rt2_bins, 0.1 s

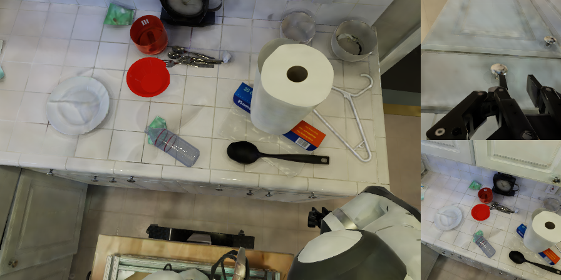R 266 -392 -58, 39 4 -92, -9 100 0, 30. Camera 227 -34 860, 26 3 -97, 10 -100 0

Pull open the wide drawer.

0 129 128 126 128 127 128 169
